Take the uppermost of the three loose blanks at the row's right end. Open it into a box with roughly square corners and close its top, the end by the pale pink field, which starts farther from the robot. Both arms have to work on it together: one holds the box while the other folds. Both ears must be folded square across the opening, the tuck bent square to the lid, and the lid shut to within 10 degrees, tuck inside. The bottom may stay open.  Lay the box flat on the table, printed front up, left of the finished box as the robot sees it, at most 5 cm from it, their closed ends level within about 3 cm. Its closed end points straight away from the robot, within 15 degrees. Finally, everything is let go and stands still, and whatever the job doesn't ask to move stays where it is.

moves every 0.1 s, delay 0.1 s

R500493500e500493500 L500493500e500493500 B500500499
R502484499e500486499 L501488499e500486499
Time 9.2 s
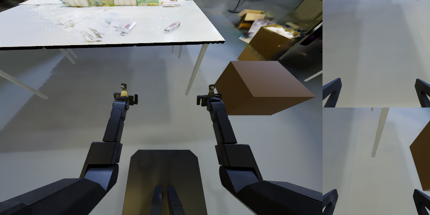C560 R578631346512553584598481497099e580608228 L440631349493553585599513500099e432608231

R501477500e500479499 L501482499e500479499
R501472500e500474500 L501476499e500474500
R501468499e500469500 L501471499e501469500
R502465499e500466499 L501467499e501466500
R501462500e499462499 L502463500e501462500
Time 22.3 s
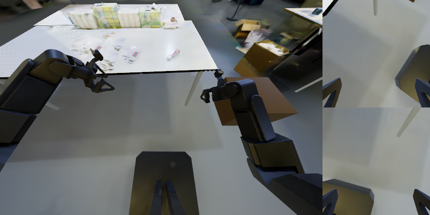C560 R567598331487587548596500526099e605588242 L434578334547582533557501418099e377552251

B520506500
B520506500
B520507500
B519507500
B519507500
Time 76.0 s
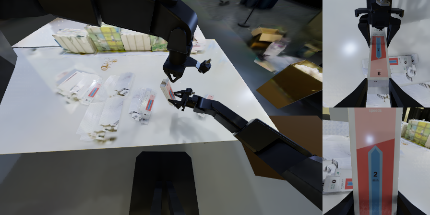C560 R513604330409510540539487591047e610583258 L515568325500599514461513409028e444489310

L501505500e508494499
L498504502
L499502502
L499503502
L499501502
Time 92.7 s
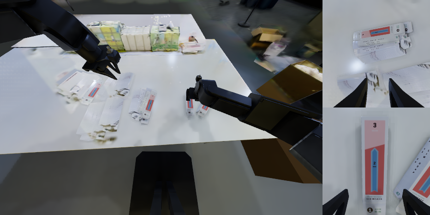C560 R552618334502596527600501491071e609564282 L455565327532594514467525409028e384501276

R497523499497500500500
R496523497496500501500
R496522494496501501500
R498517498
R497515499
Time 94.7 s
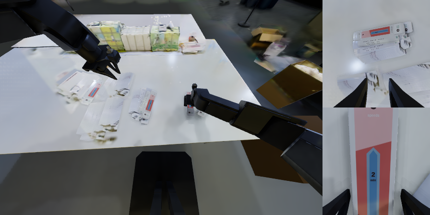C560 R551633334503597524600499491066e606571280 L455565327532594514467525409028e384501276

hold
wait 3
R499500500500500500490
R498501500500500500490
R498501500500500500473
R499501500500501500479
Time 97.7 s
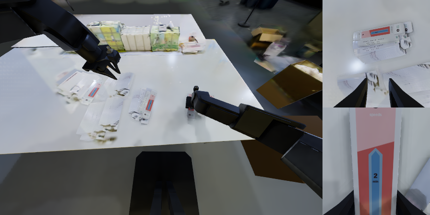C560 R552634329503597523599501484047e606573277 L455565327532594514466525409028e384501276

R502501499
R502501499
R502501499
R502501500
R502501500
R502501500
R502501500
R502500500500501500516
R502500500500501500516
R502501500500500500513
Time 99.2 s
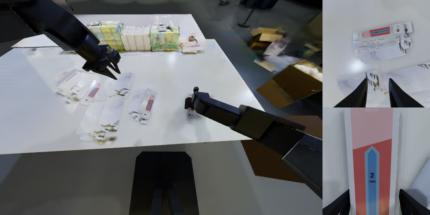C560 R552635329503597523599501484061e606574276 L455565327532594514467525409028e384501276

R500495500
R500492500
R500489501
R498483502501499500507
R497480503501499500507
R496476502502498500507
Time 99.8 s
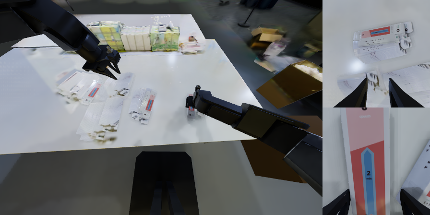C560 R553631329504598522598500481066e607571277 L455565327532594514467525409028e384501276

R497472501
R496464501505498500500
R497458502507498500500
R495456500508497501500
R495456501510497500500
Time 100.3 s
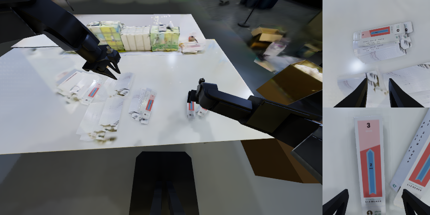C560 R554617330505596528598501481070e610564281 L455565327532594514467525409028e384501276

R495467499507497500500
R494477498505497501500
R496489498
R498496498
R498498499
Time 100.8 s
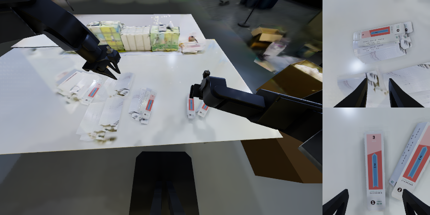C560 R553605330504593536598503482070e612558284 L455565327532594514467525409028e384501276

R498498499
R498498499
R498498499
R499497500
R499498501
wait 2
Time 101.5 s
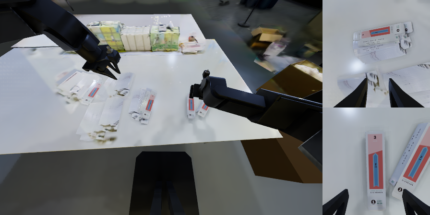C560 R553605330503593537598503483070e612558284 L455565327532594514467525409028e384501276

hold
hold
hold
hold
hold
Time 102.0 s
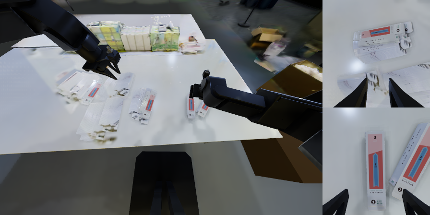C560 R553605330503593537598503483070e612558284 L455565327532594514467525409028e384501276

hold
hold
hold
hold
hold
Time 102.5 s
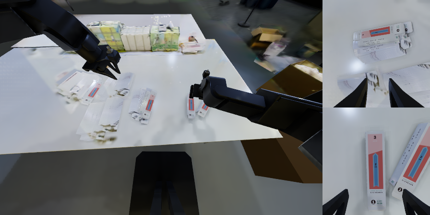C560 R553605330503593537598503483070e612558284 L455565327532594514467525409028e384501276

hold
hold
hold
hold
hold
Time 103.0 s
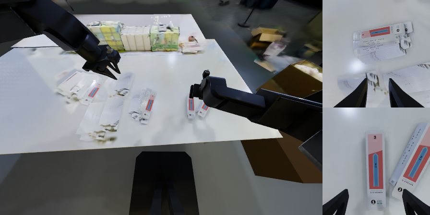C560 R553605330503593537598503483070e612558284 L455565327532594514467525409028e384501276

done
